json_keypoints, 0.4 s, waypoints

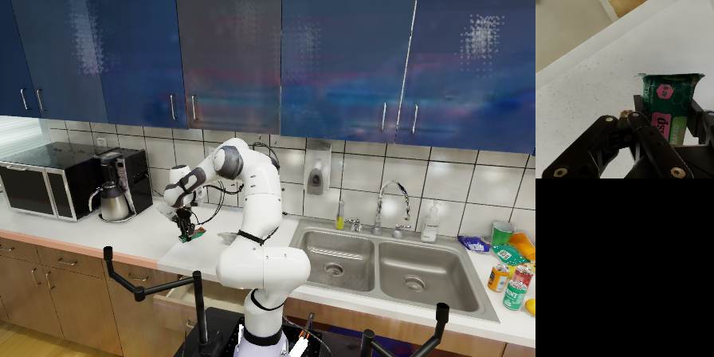R 432 502 292, 0 0 -100, 52 86 0, 40. Camera -700 -216 1102, 89 26 -37, 28 -96 0
{"arm": {"points": [431.8, 501.6, 412.4, 416.1, 476.1, 292.4, 447.0, 527.4, 292.3]}}

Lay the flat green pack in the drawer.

{"arm": {"points": [355.1, 437.4, 411.9, 296.4, 429.6, 307.0, 304.8, 447.9, 303.0]}}
